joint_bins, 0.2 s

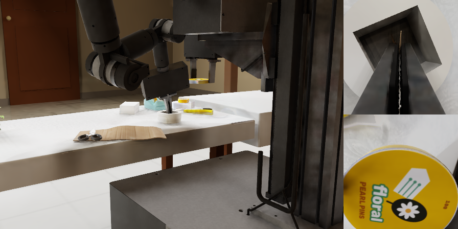R joints 154 -97 35 87 57 -122 -20, 355 -171 150, 1 0 -100, -100 -10 -1, 84. L joints -110 -111 161 -84 -3 87 -61, 374 -37 47, 27 -32 -91, -28 -93 25, 0. Camera -644 644 265, 81 -55 -19, -56 -83 0

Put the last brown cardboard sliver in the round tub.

128 128 128 128 128 128 128 220 128 128 128 130 128 127 128 0
